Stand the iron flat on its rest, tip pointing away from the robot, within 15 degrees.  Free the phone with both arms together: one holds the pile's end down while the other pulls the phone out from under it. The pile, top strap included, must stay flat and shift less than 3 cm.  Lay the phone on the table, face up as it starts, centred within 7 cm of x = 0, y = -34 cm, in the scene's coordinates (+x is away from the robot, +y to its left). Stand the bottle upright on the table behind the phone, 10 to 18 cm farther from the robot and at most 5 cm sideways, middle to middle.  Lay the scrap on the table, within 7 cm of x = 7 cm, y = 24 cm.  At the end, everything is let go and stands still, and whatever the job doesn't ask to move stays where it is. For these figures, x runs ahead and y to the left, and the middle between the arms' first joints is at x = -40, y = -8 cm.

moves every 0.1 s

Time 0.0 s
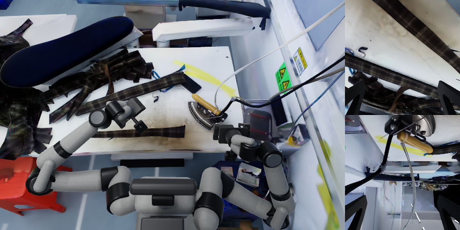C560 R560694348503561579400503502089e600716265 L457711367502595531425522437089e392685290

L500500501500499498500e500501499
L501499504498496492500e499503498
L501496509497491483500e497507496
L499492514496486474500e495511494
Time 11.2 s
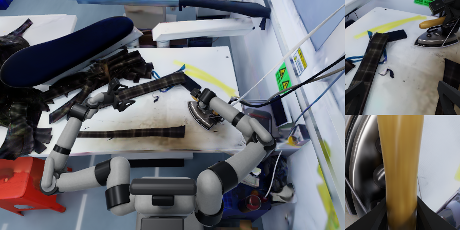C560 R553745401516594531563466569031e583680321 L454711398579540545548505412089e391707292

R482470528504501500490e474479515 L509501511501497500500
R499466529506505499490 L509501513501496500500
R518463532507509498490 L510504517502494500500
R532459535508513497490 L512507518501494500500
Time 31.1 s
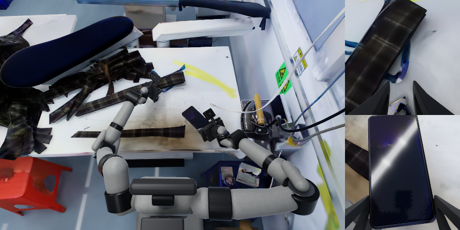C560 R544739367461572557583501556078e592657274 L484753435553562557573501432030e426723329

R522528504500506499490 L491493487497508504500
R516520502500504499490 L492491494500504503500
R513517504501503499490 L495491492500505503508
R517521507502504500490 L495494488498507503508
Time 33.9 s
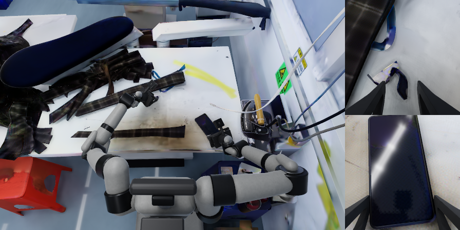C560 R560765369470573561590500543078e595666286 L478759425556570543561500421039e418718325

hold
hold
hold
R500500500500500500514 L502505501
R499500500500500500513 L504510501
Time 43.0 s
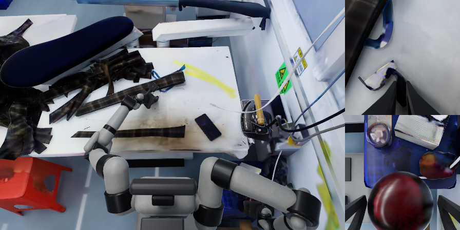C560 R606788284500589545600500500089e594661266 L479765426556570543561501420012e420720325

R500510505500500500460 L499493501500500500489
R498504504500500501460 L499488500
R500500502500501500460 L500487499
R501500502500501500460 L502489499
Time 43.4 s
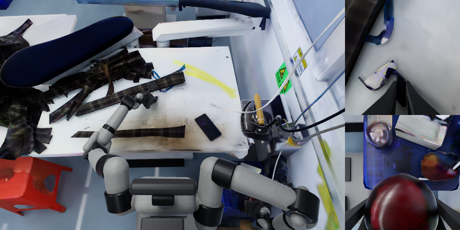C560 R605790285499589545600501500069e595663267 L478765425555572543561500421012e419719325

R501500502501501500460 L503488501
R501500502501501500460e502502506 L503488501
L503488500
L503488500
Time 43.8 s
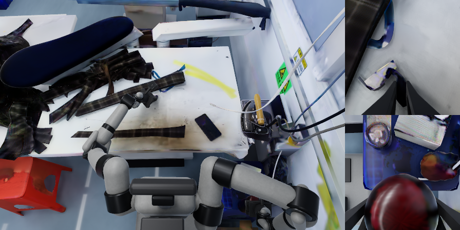C560 R606790285499589546600501500069e595664269 L478762425556571542561500421012e419718326

L502489501
L502489501
L503491500
L503493500
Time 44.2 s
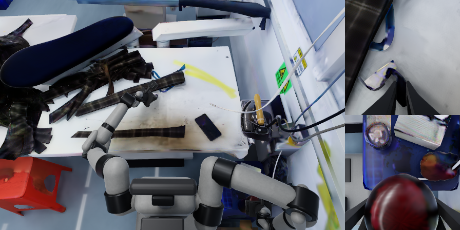C560 R606790285499589546600501500069e595664269 L478760425556571543561500421012e418717326

L502495500
L502495500
L503495500
L503495500
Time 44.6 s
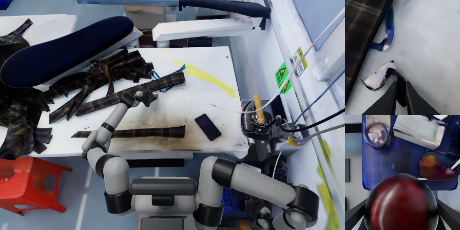C560 R606790285500589546600500499069e595664269 L478760425556571543561500421012e418717326

L502496501
L501498501
hold
hold
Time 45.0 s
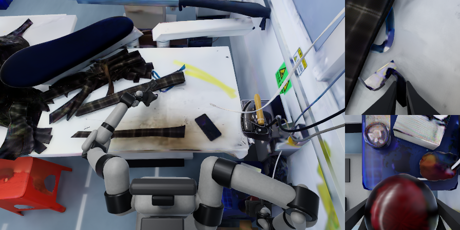C560 R606790285500589546600500499069e595663268 L478759426556571543561500420012e418717326

hold
R499492501 L493500495
R499484501 L485500490
R500472502 L474500485
R503464505 L467505481499498501490
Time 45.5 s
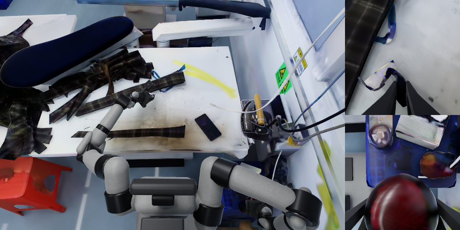C560 R605783285499590544600501499069e591657265 L472757422556571543561500420012e413716322

R503465506 L469505481
R502466509 L469503482
R500465511 L469502481
R500462513 L466503480
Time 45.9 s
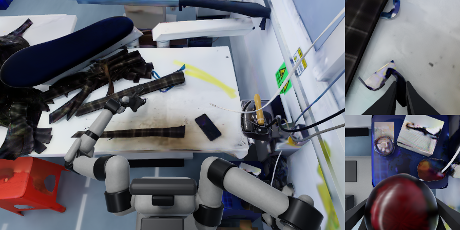C560 R605772287500590545600501499069e582646259 L462757415556571544562500421012e405714314

R502474508 L477504485
R502476510500502499490 L477504485
R498473515 L476502482
R498466523 L466502479500499501490
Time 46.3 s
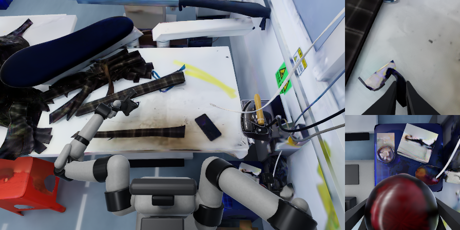C560 R605760294500589545600500499069e572638256 L450756408556570544562500421012e397709305

R500478512 L476505485
R501479512500502499490 L479505485
R498476519500502500490 L476502482
R497470528502502500490e479493482 L465502479
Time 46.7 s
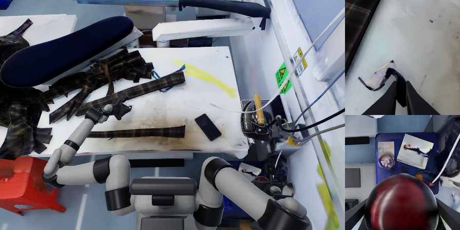C560 R605751301502590544600499497069e564633255 L440756402556570544562500422012e392702298

R498480516e486499478 L475504485500499501490
R499479517 L478505484
R499474524 L475503481
R497470528502501500490e491502480 L464503479
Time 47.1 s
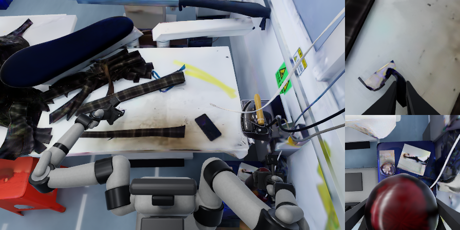C560 R605742308503590543600499495069e560632250 L431756395557569544562500421012e390691292

R497480516e497507475 L474503486499498502490
R496480518 L481510490
R496475526 L485517490
R495471530502500500490e506507486 L482521488
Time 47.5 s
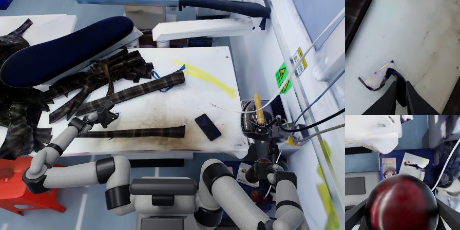C560 R604734316504590544600499493069e559633245 L424759391555570545563500422012e390683291

R496482517e509512481 L487513492
R492483520 L494510497
R492478525502498500490 L498511499
R489474530502497500490e516509495 L499513499
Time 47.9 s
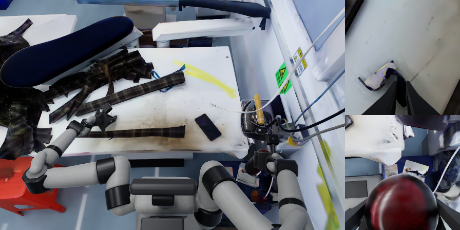C560 R602726324504590544600499494069e563635241 L421763390555571544563500423012e390684291

R490485519e517513491 L501510499
R486487520502495501490 L500505500501500500527
R486483523501495499490 L499502500501500501527
R481480528501494499490 L499502500501500501522
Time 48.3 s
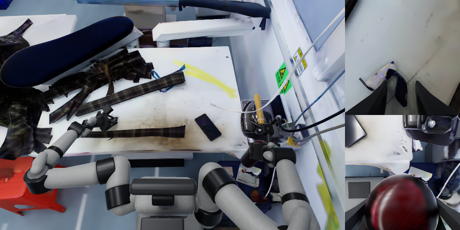C560 R597720333501590545600499499069e569638241 L421765390555571544563500422036e389685291

R485489519501495500490e517510501 L499502500
R481496515500493501490e520513501
R476493520501491501490
R474487528503489500490
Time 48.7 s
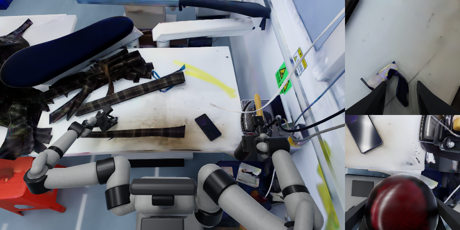C560 R588718340496590544600500510069e576642244 L421765390555571545563501422038e390685291

R482491517502493500490
R479497513500493500490e517512508 L499494499
R473498516500490500490e522514513 L498489498
R464496524501486501490 L497487498
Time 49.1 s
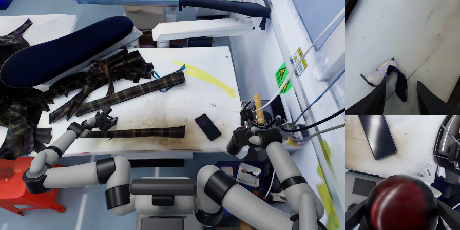C560 R578717347490590543597500522069e583645249 L420764389554571545563501423038e390683290

R479496515501492500490 L499489500
R481497514501492500490 L498484498500500499512
R474499516501489500490 L497479494499500499512
R465498521501486501490e521517527 L494472495500500500506
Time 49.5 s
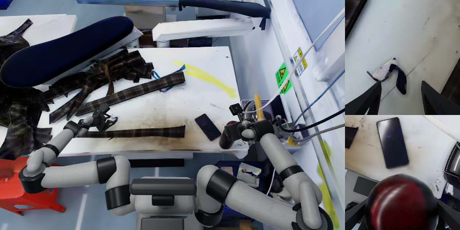C560 R571717352485589542594500533069e587647255 L419759388554571545564500423049e391677290

R479499512500492500490e515515518 L496479498
R480497514501492500490 L496486497500501500519
R476493520503489499490 L497488494499501499519
R468495523502487500490 L494486493499500500511e508478499
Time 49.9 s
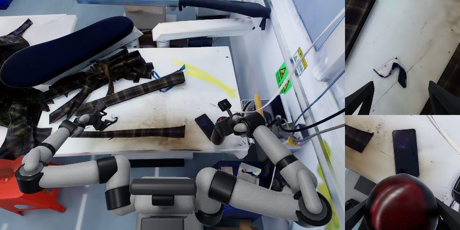C560 R559717359479589540588500548069e593653265 L417752386554571545564500423067e393669289

R479498513500492501490 L496488497e506483500
R481499513500492500490 L497489497500501501516
R477498517501490499490 L498491495499501499516
R466497522501487501490 L496489494499500499509
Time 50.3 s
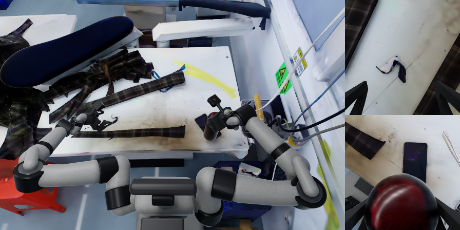C560 R550717365474589536581500559069e596657277 L415748385554571545563500423083e395664288

R477498513500491501490 L497490498
R480498515501492500490e497505523 L498492499500500500507
R476498519501490500490e495506529 L500495497499500499507
R466494523502487500490 L499494497
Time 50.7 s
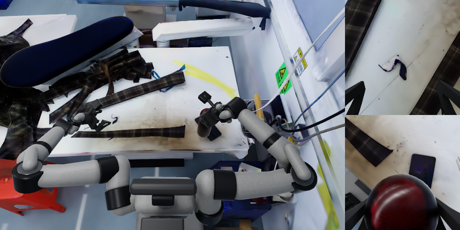C560 R541719371470590532573500569069e596662288 L414745384554571545564501423089e396662287

R474491515502491501490 L500495498
R483494520501494500490 L501497499
R487497528500494500490 L501499499
R480496536502492501490 L501499499
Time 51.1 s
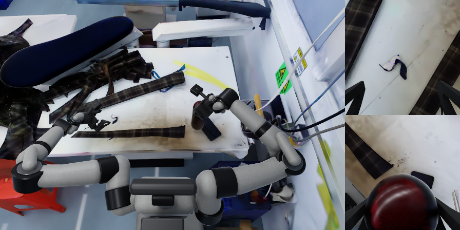C560 R534717381467589530566499575069e594666300 L414744384554571545564501423089e396661287

R483498518500494501490 L501499499
R494499520
R503497530
R507496541502502500490e486502520
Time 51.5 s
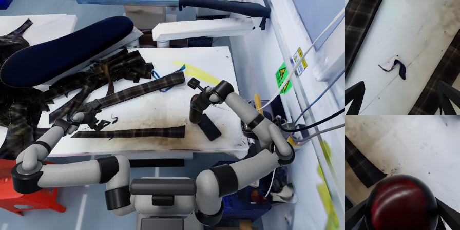C560 R534719392466590529564500577069e591671309 L414744384554571545563500423089e396661287

R499496522e490497511
R501494520501501501490
R508493527501502501490
R516494536502505500490
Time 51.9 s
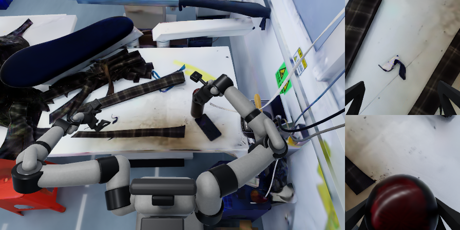C560 R538720401467590529567501574069e587671314 L414744384554571545563500423089e396661287

R508492523502503500490
R504491522502502501490
R505491526502502501490
R511492530503504500490
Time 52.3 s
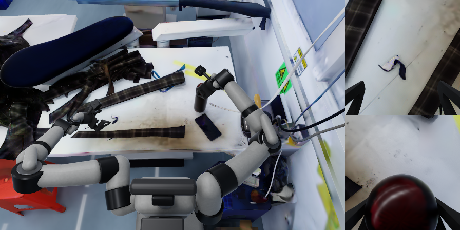C560 R543721411469590531571501570069e584673319 L414744384554571545563500423089e396661287

R506491520
R500496512
R497500509502499501490
R499504507
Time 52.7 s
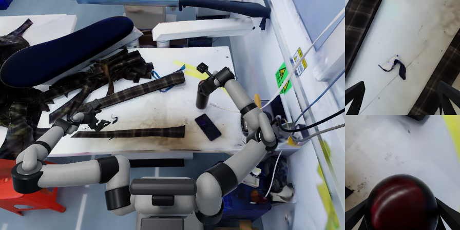C560 R544723415469589532572500569069e582674321 L414744384554571545563500423089e396661287

R501505505
R499502504
R498501503
R498500503
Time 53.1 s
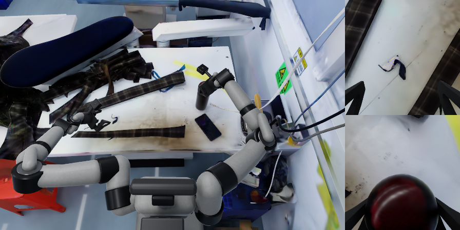C560 R545726415469589532572501569069e582675321 L414744384554571545563500423089e396661287

R499500502
R498499502
R499499502e498496500
R498499502e498496500
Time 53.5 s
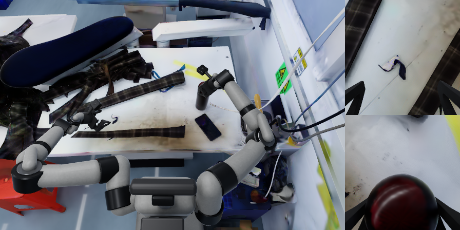C560 R544727416469589533572500569069e582676322 L414744384554571545563500423089e396661287

R499499501
hold
hold
hold
hold
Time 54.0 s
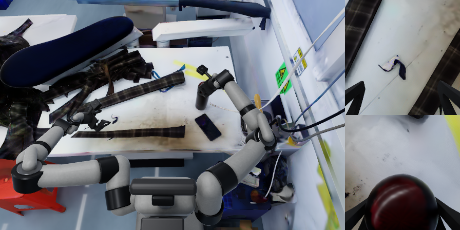C560 R544727416468589533572500569069e582675321 L414744384554571545563500423089e396661287

hold
R500500500500501500523
R500500500500501500523
R500500500500500500520
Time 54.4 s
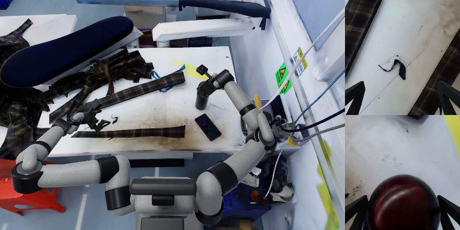C560 R544727416469589534573500569088e582675321 L414744384554571545563500423089e396661287

hold
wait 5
R502494497
R505488495
R509476491
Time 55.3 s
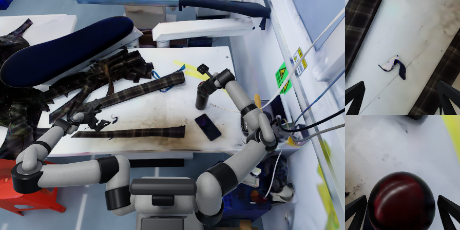C560 R545725416469589534573499569089e583674321 L414744384554571545563500423089e396661287

R510468487
R511464487
R511466487
R509475489
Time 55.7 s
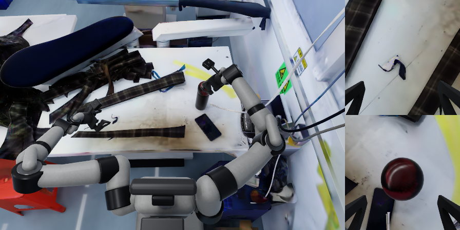C560 R549711411468588534573500569089e584667315 L414744384554571545563500423089e396661287

R507483492
R503494495
R501500496
R500502497
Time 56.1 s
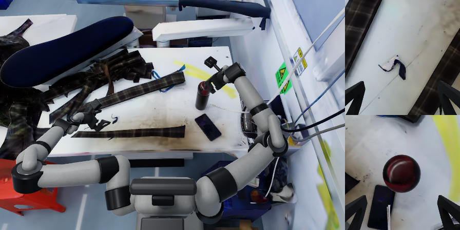C560 R551707410468588534573499569089e585665314 L414744384554571545563500423089e396661287

R500502497
R500502498
R500502498
R500501498
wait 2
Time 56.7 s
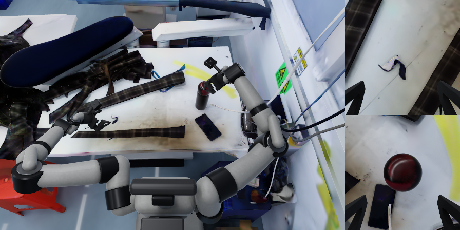C560 R551708410468589534572500569089e585665314 L414744384554571545563500423089e396661287

hold
hold
hold
hold
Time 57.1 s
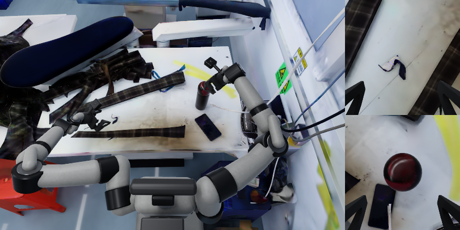C560 R551708410468589534572500569089e585665313 L414744384554571545563500423089e396661287

hold
hold
hold
hold
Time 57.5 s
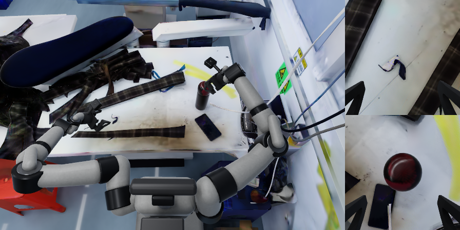C560 R551708410468589534572500569089e585665313 L414744384554571545563500423089e396661287

hold
hold
hold
hold
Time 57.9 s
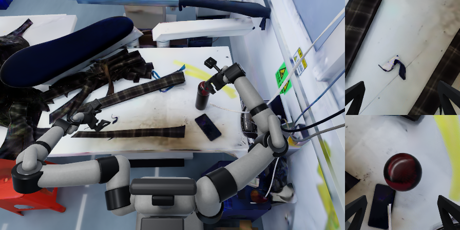C560 R551708410468589534572500569089e585665313 L414744384554571545563500423089e396661287

done
